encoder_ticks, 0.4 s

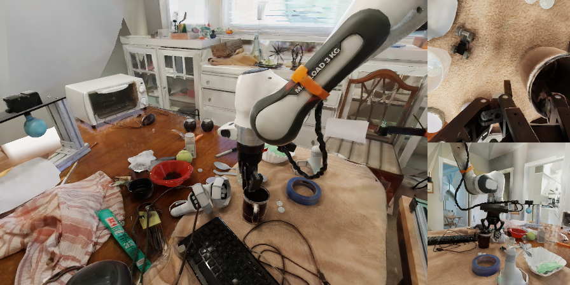R joints 11 20 -5 -126 8 144 -45, 539 67 70, -5 5 -100, -70 71 7, 30. Camera 362 531 528, 46 -72 -51, -85 -53 -1
2178,2279,1986,613,2142,3683,1533,30

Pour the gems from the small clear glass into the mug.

2181,2274,1983,609,2139,3683,1533,30
